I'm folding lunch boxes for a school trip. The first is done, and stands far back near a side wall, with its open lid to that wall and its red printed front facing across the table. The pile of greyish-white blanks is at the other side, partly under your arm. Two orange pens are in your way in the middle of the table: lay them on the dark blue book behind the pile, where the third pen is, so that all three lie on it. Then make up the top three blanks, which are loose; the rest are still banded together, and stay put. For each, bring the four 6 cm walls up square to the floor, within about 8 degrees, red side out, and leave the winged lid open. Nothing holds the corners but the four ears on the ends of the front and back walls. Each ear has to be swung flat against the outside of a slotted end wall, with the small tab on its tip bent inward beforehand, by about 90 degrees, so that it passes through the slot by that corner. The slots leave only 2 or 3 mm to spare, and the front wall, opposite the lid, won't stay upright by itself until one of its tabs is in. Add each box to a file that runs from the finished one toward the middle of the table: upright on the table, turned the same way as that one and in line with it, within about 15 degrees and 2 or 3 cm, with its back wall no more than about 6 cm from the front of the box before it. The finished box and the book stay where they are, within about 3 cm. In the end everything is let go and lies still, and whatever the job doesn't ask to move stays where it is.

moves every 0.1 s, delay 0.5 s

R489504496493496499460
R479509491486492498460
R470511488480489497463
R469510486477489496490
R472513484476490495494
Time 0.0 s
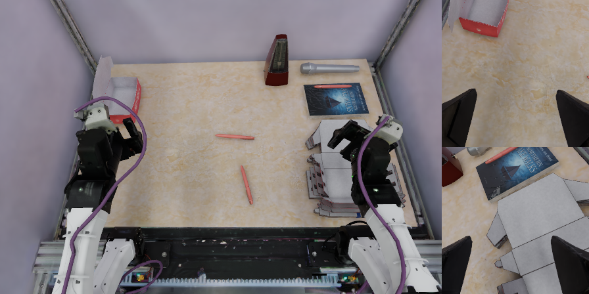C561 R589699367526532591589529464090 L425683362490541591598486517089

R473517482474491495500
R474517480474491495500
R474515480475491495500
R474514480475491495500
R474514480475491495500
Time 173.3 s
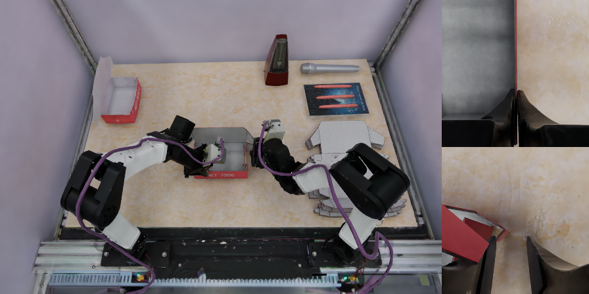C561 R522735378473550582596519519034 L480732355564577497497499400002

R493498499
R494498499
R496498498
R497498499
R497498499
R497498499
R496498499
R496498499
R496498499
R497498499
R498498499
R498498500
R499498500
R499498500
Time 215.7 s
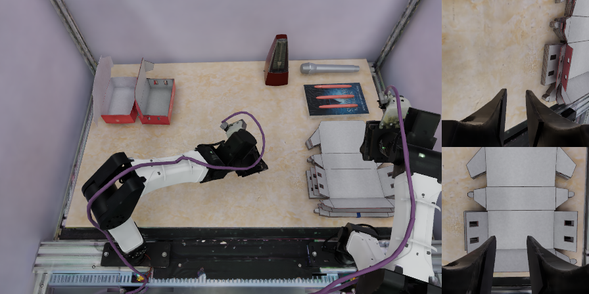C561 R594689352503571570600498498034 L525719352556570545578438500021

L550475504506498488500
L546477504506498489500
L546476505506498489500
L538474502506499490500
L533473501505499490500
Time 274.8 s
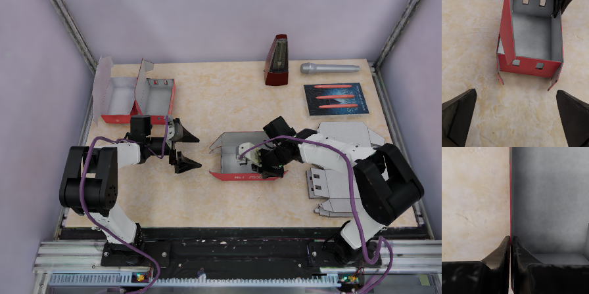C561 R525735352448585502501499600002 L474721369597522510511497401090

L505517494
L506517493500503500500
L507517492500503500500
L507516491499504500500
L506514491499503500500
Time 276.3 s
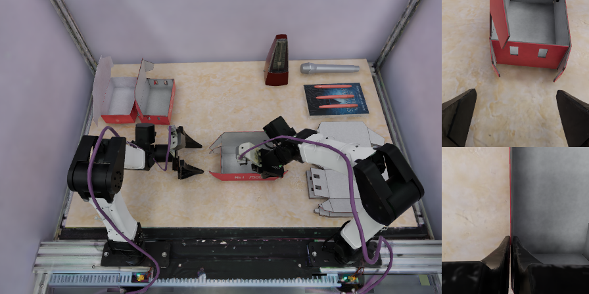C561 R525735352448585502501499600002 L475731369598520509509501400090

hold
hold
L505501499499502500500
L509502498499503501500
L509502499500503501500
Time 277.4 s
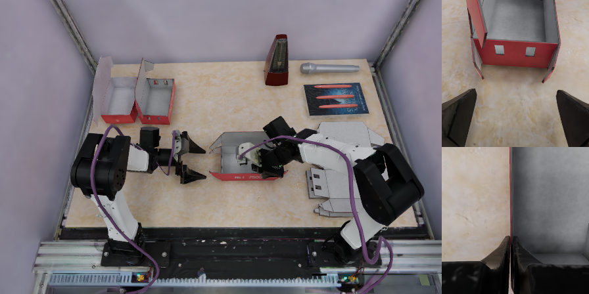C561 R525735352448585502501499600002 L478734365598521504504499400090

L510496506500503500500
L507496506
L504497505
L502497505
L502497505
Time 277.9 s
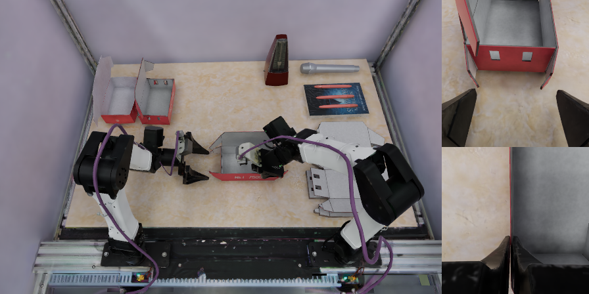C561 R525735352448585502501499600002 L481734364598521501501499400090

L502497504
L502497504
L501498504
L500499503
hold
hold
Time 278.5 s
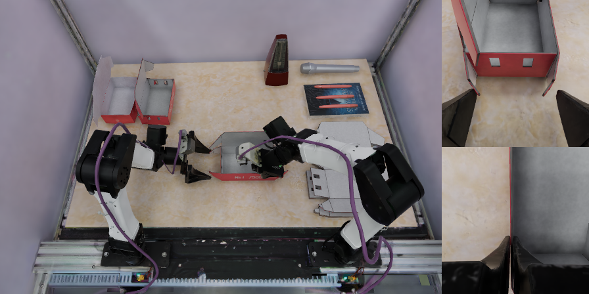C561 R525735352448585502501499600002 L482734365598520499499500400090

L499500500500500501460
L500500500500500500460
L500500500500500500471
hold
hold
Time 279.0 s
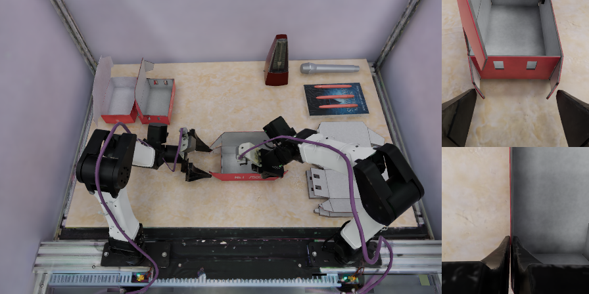C561 R525735352448585502501499600002 L483733366598521498498500400090

hold
hold
hold
hold
hold
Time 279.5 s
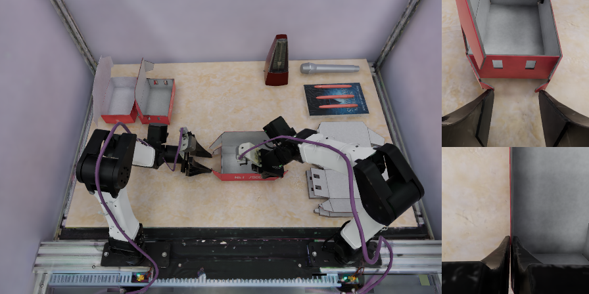C561 R525735352448585502501499600002 L483733366598521498498498400050

hold
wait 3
L501500500
L502499500
L503499501
L504499501
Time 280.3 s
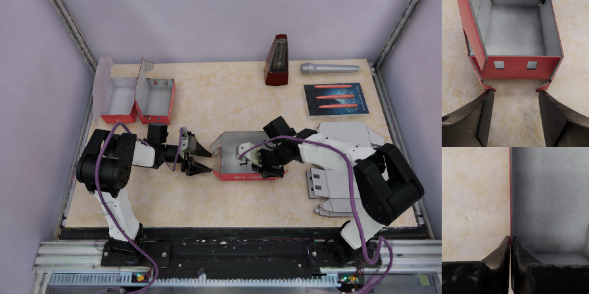C561 R525735352448585502501499600002 L483733366598521498498500400050

L505499500
L505500500
L505501500
L505502500
L504502500
L502503500
L501503500
L501503500
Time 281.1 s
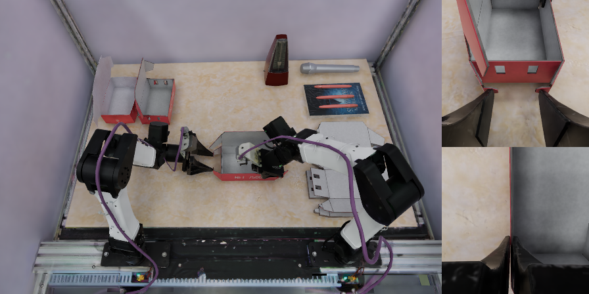C561 R525735352448585502501499600002 L484732366598520498498500400050

L501503500
L500503500
L500503500
L499503500
L499503500
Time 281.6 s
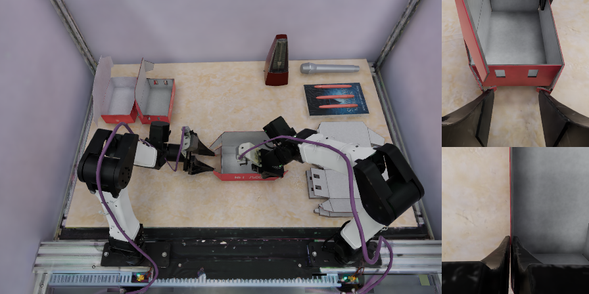C561 R525735352448585502501499600002 L485732366598519497497500400050

L499502500
hold
hold
hold
hold
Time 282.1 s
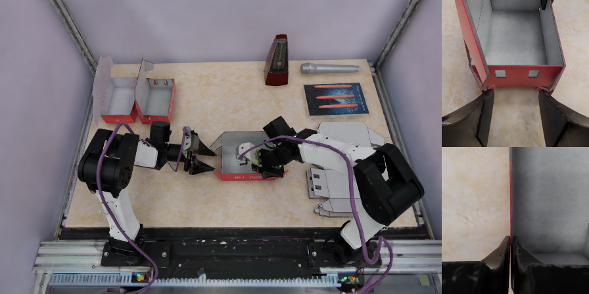C561 R525735352448585502501499600002 L485732366598520498498500400050

L500500499500500500486
L500500499500500500486
L500500499500500500490
hold
hold
hold
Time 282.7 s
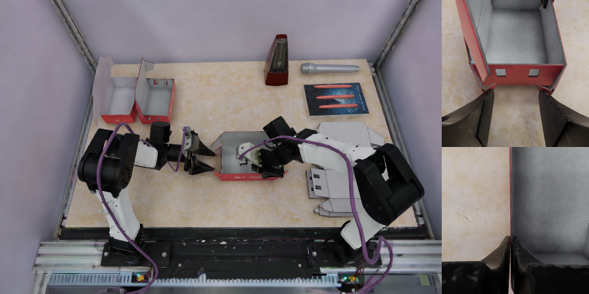C561 R525735352448585502501499600002 L485733367598521498498500400048

L497499501
L494499501
L491499502
L492499502
L493497504
L495494505503500499500
L497493505503500499500
L497492506503500498500
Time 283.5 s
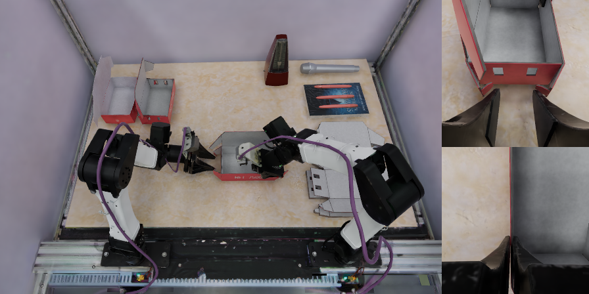C561 R525735352448585502501499600002 L485733366598521498498498400036

L498492506504500498500
L499492505503501498500
L501493503503501498500
L501494501
L501496499
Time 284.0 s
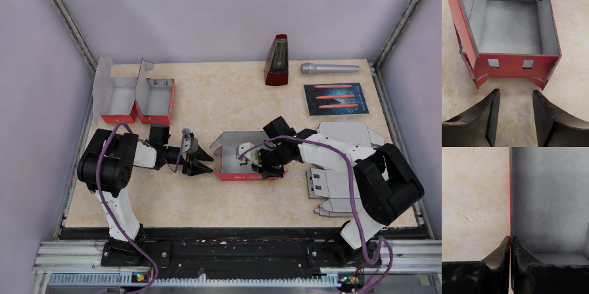C561 R525735352448585502501499600002 L484735365597522497498496400036

L500497499
L500498500
hold
hold
hold
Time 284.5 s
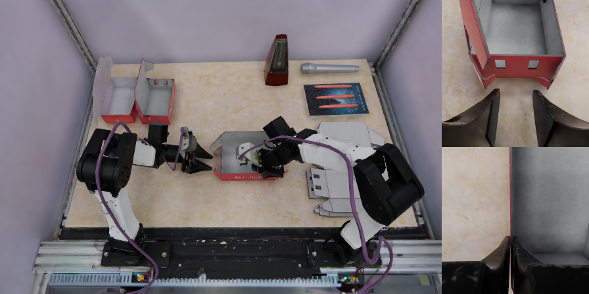C561 R525735352448585502501499600002 L483734366598521498498499400036

hold
L500501498
L500502498
L500502498
L500502498
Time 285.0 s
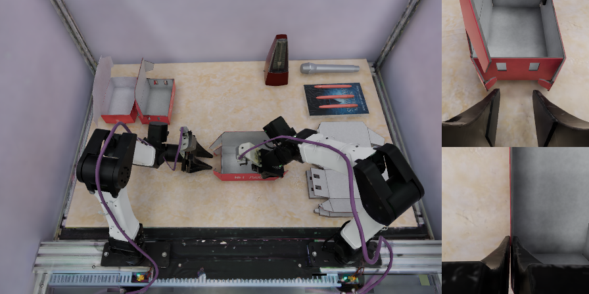C561 R525735352448585502501499600002 L483733367598520498498501400036

hold
hold
hold
hold
L500500500500500501540
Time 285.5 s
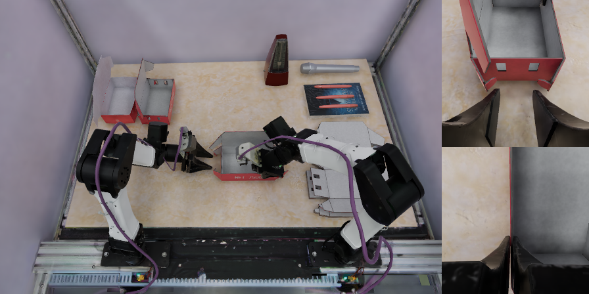C561 R525735352448585502501499600002 L483733367598520498498500400036

L500500500500500501540
L500500500500500501540
L500500501500500501516
L500501501500500500511
hold
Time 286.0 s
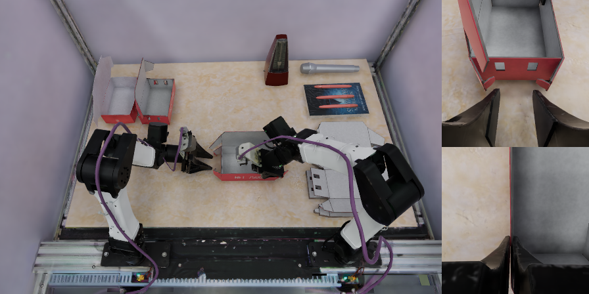C561 R525735352448585502501499600002 L483733366598520498498500400036

L500500502
L500500502
L500500502
L501504502501498500500
L501508502501496500500
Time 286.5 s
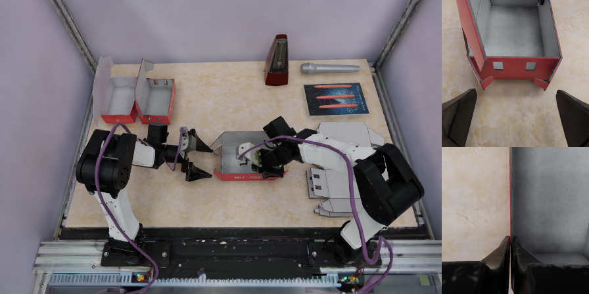C561 R525735352448585502501499600002 L483733366598521498498498400089

L501509501500496500500
L503512499498497501500
L505513499497499501500
L507513498496500502500
L508513497495501502500
L510510496496502502500
L511509497496502501500
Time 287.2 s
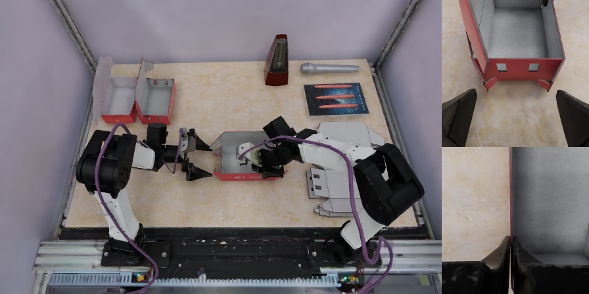C561 R525735352448585502501499600002 L483732367598520500500503400089

L508509498496501501500
L506510499496500501500
L504509500496500501500
L503508500497500501500
L503508500497500502500
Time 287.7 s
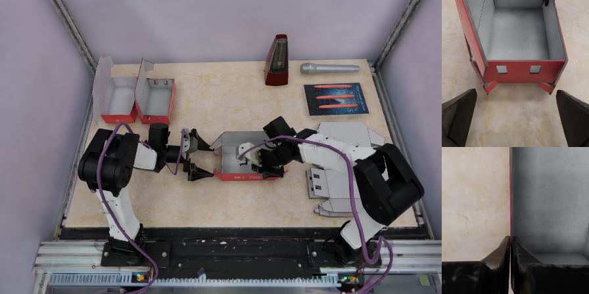C561 R525735352448585502501499600002 L485733367598520499499504400089

L503508500496500502500
L503507499497500502500
L501506498497499501500
L500504498
L499502499
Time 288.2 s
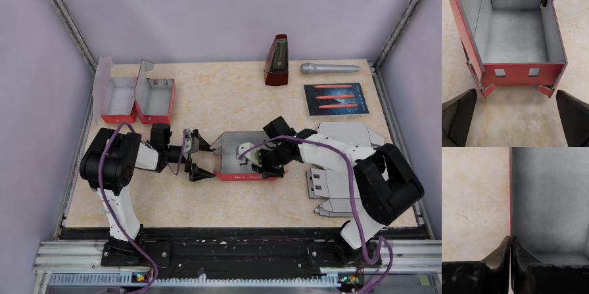C561 R525735352448585502501499600002 L486734366598520498498503400089

hold
hold
hold
hold
hold
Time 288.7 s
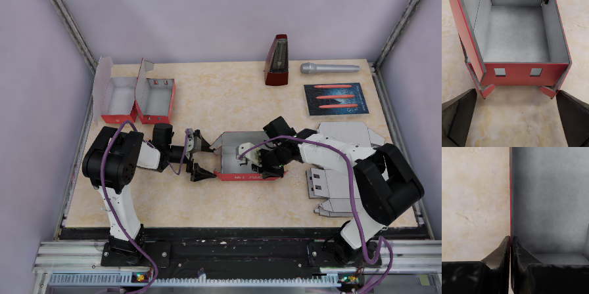C561 R525735352448585502501499600002 L487735367598521498498500400089

hold
hold
hold
hold
L502500499500500500468
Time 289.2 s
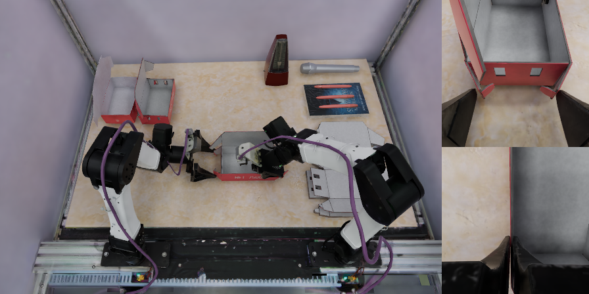C561 R525735352448585502501499600002 L486735367598521498498500400089

L503500499500500500468
L505500500500501500476
L508500499
L511500499500503500500
L513499499500504500500
L512498500500504500500
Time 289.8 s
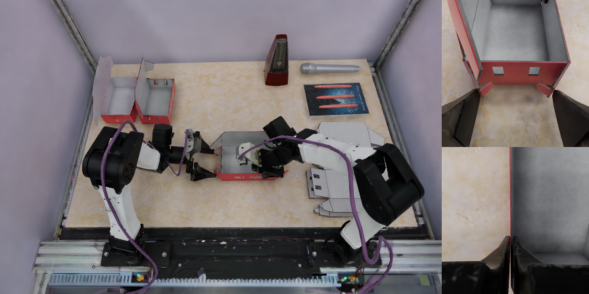C561 R525735352448585502501499600002 L486736366598521498498500400081

L512497502501504499500
L513497502501504499500
L511496503501504499500
L510495503501503499500
L507494504502503499500
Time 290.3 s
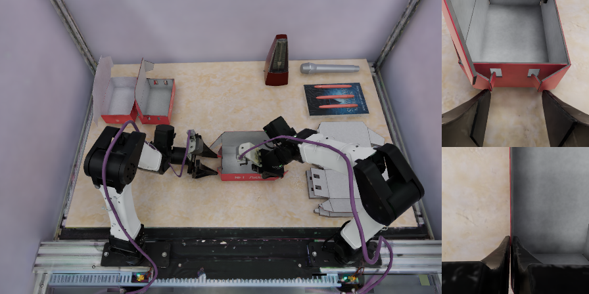C561 R525735352448585502501499600002 L488736366598521498498499400057

L506494504502502499500
L506494504502502499500
L506494503502502499500
L506494503502502499500
L505495503502502499500
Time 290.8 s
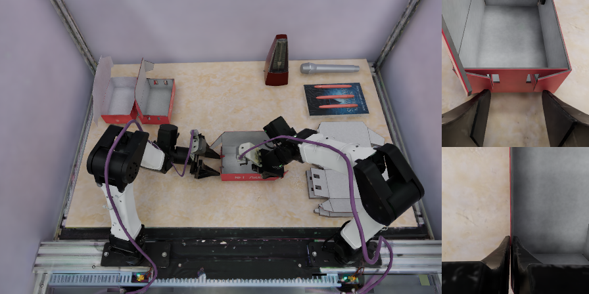C561 R525735352448585502501499600002 L490737365598522495496498400057

L503496502
L502497501
L501498500
L501498500
L501498500
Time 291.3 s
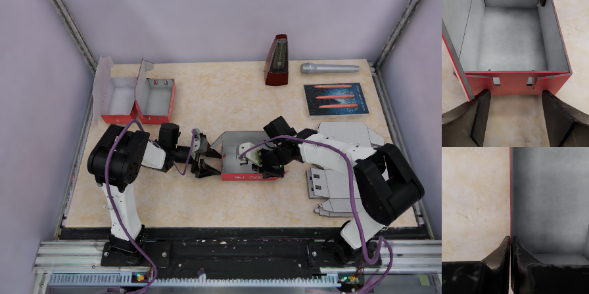C561 R525735352448585502501499600002 L491736366597522495495498400057

L501498500
L501498500
L501498500
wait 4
R499500500500499500524 L488493499
R499500500500499500524 L476488498
R501493501500500500521 L472484485
R506486503 L470483472497498501500
R511472504 L477483466496497502500
R514457506 L484488464493497503500
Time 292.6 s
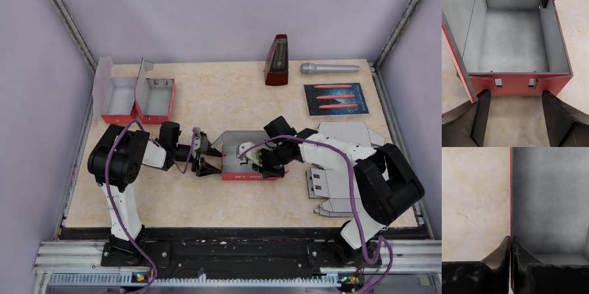C561 R525735352448585502502499600003 L491736367597521494494499400057

R515444509503503503500 L487491469492496503500
R512453509503503503500 L489498477491496503500
R519464504501505507500 L492494481491495505500
R527473501500507510500 L495488484490495507500
R536479503500511516500 L501489485489494513500
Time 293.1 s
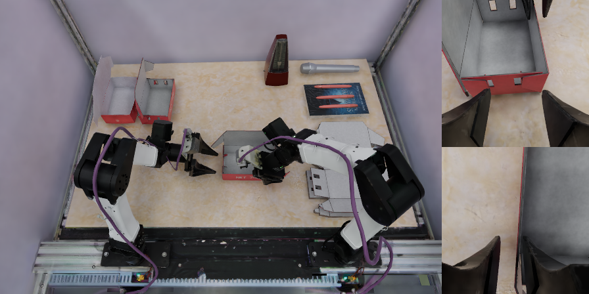C561 R526733349450587498498501600025 L487727362598519491490507401057

R540483502502512521500 L505492488490493518500
R537488501502512524500 L509503494491491525500
R533490503504511526500 L508513497490489530500
R529489506505510526500 L505520498490488533500
R524487506507509525500 L501523500491487533500
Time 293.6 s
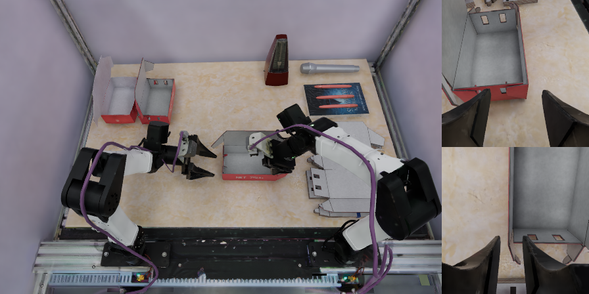C561 R532720352444583504503497600025 L487719356598518490489509401057

R517486506507506521500 L494523501492487529500
R507487504506502515500 L492525502493486529500
R500487504505500510500 L491526502493487529500
R498490502503499506500 L493525503493487528500
R499493502502500505500 L488524503493488523500
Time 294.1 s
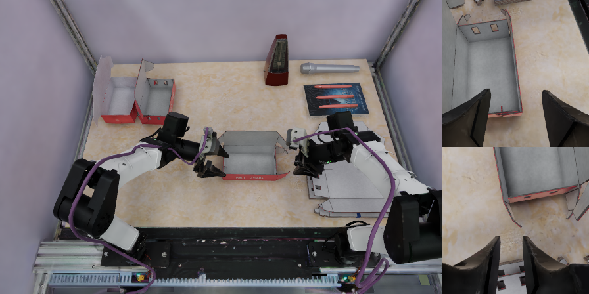C561 R548719351430569515521500598025 L496713354593535488484508402057

R500494502501501504500 L484525503494488522500
R500495501500501503500 L483523503494488521500
R501496501 L487520503496489521500
R501497501 L490518502496490520500
R501497501 L489518502496490520500
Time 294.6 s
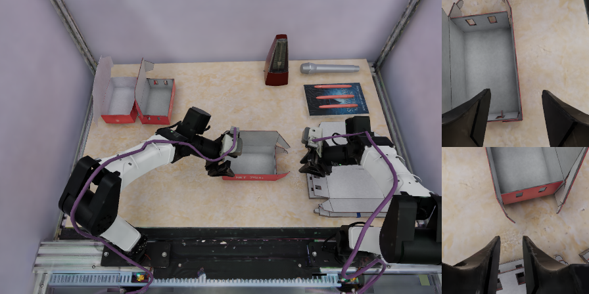C561 R552717353421557522526499597025 L503714353582556491485506401057

R501498501 L485518503496490517500
L481517504496490515500
L478517504496490512500
L479515504497490510500
R500498501 L481514504497491509500
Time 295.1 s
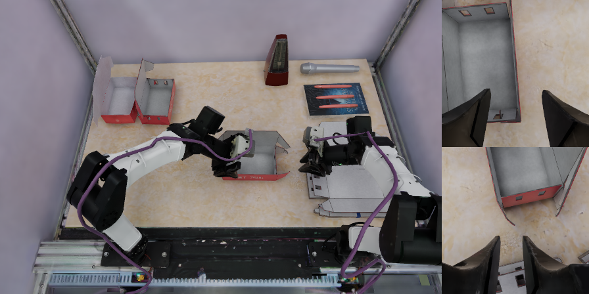C561 R552716353419554522526499597025 L505715353573568493487503401057

R500498501 L482513504497491509500
R500498502 L483512503497493508500
R500499502 L487510502498495506500
L491508502499496504500
L494506502499498502500
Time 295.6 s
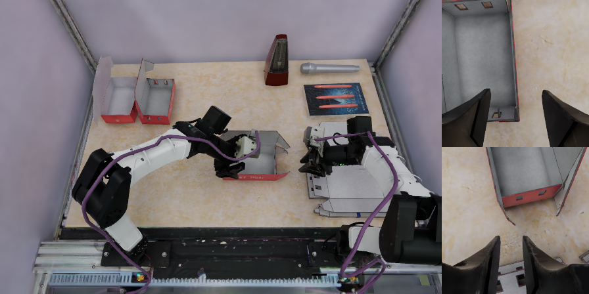C561 R552716353419554522526499597025 L506717353568573494489502401057

L496505501
L498504499
L499502498
hold
L502499499
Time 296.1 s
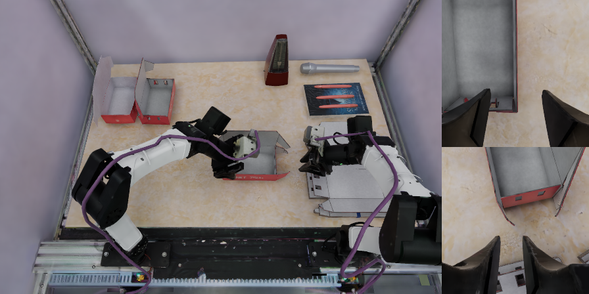C561 R552715353419554523526499597025 L503718353563577496494500400057

L502498500
L502499500
L502498500
L502499500
L502499500
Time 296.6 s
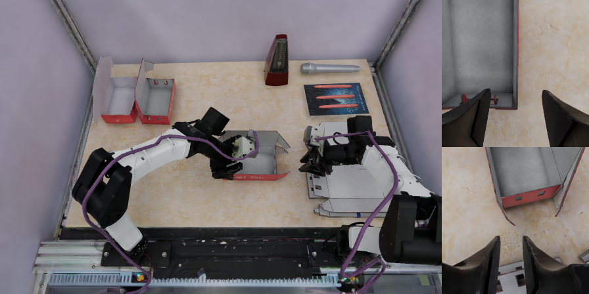C561 R552715353419554523526499596025 L501720353562578496496499400057

L502499500
L502499500
L503505500500501499477
L504512500500501499477
L505518500500501499484
L506522500
L507520501
L508515502
L508511502
L507506501
L507506501501501499500
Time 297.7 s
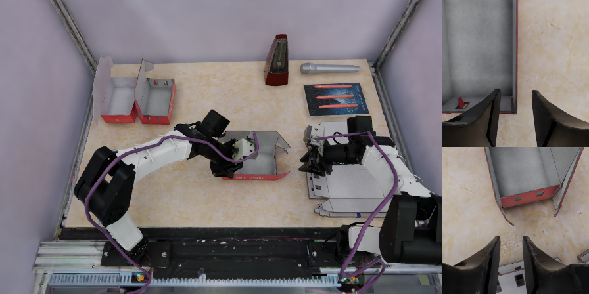C561 R552715353419554523526499596025 L501724353562578495496497400035

L506507500
L506509499
L506509499
L506507498
L505505498
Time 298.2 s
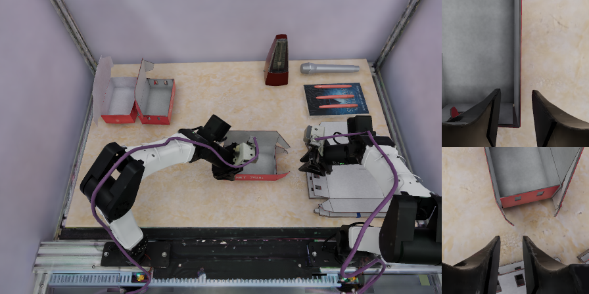C561 R552715353419554523526499596025 L502729354562578495496498400035

L505502497
L504501497
L504500497
L504501496
L503501497
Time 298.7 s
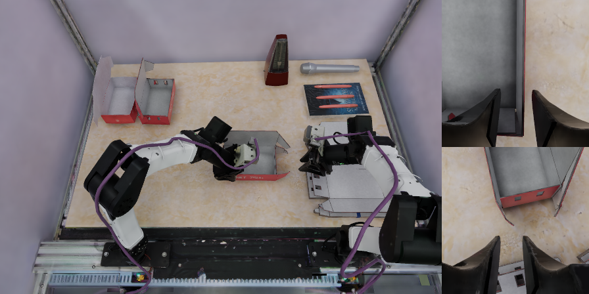C561 R552715353419554523526499596025 L503733354562578495496498400035

L502501498
hold
hold
L500500500500500500466
L499500500500500500466
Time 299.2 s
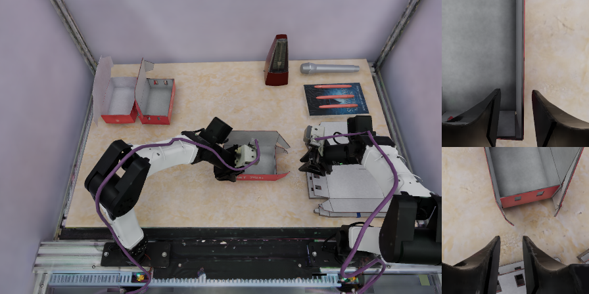C561 R552715353419554523526499596025 L503733354562578495495498400035

L499500500500500500478
L499501499
hold
hold
L499501499
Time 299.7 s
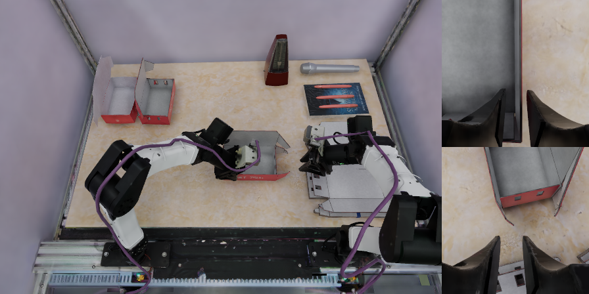C561 R552715353419554523526499596025 L504733354563578495494499400012

hold
L499501499
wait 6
R490506508502499507540 L487499500
R480512515503497513540 L475497500499498500499
R470518522504495519540 L464497500
R462519523504493524526 L455496502500497501499
R460514525506492525522 L452497503501498502499
R461508526508492525510 L454498502
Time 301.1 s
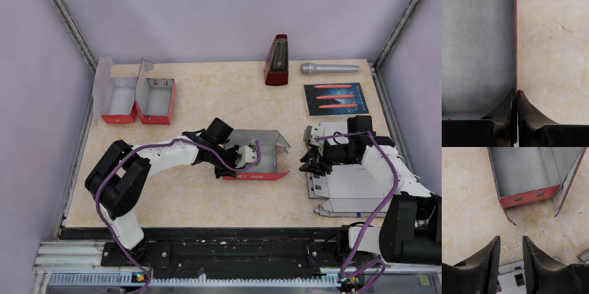C561 R552715353419554523527498596030 L504733354563578496494499400002

R471499520509493520500 L467497501
R474499515508493516500 L469498500
R477498511508493513500 L472499500
R477503507505493511500 L470500500
R483504501503494509500 L474501499
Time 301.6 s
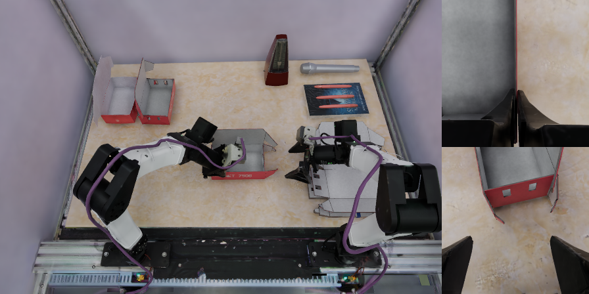C561 R545725359412542521524503597088 L495733355564577496498497400002

R487503499502494507500 L481501498501500503499
R488501498502494506500 L487501497501500504499
R488503496501494505500 L488501498500500504499
R488504496501494504500 L488501498500500504499
R489502497501494503500 L488501498500500504499
